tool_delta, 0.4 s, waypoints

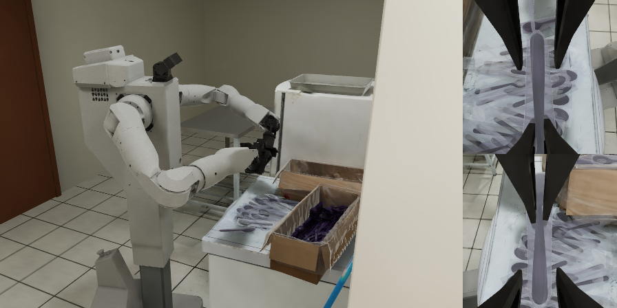R 120 701 1691, 27 67 69, 93 1 -37, 30. L 144 702 1751, -23 81 -54, -92 0 39, 7. Base. Head 6 55. Camera 917, 0 34 94, 100 0 0

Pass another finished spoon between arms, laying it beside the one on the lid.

R503500506500500501470 L499500500500500500493 B500500500 E500501
